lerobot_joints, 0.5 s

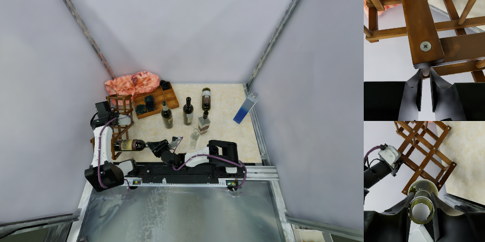R joints 86 107 51 43 45 100, 134 187 172, 75 64 -17, -16 -8 -98, 28. L joints 18 65 59 -44 -11 105, 283 465 231, 54 38 -75, -81 2 -58, 12. Camera -140 -20 973, 47 2 -88, 1 -100 -2
{"right_j1.pos": 86.5, "right_j2.pos": 106.5, "right_j3.pos": 51.0, "right_j4.pos": 42.6, "right_j5.pos": 45.0, "right_j6.pos": 100.2, "right_grip.pos": 32, "left_j1.pos": 18.0, "left_j2.pos": 64.6, "left_j3.pos": 58.6, "left_j4.pos": -43.6, "left_j5.pos": -11.4, "left_j6.pos": 105.3, "left_grip.pos": 14}

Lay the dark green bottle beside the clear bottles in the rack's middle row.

{"right_j1.pos": 86.1, "right_j2.pos": 122.9, "right_j3.pos": 55.6, "right_j4.pos": 56.5, "right_j5.pos": 42.9, "right_j6.pos": 101.0, "right_grip.pos": 0, "left_j1.pos": 17.9, "left_j2.pos": 64.8, "left_j3.pos": 58.7, "left_j4.pos": -43.5, "left_j5.pos": -10.8, "left_j6.pos": 104.7, "left_grip.pos": 0}
